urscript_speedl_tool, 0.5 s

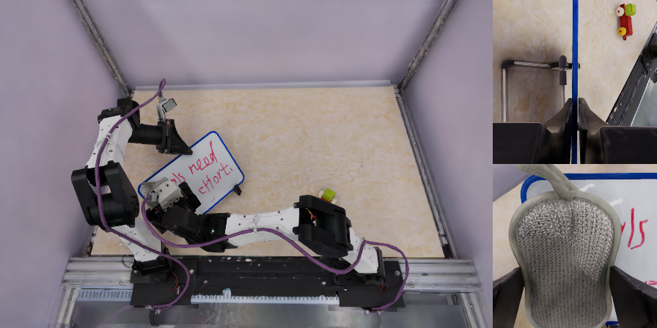R -264 801 335, -65 29 70, 73 -1 68, 81. L -215 766 497, 85 48 20, 51 -66 -55, 6. Camera 956, -4 87 50, 100 4 0

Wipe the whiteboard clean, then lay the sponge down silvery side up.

speedl(in_tool([-0.006, 0.000, 0.012, 0.00, 0.00, 0.00]), a=5) # right
rq_move(75) # right
speedl(in_tool([-0.004, -0.004, 0.004, 0.00, 0.00, -0.01]), a=5) # left
rq_move(255) # left
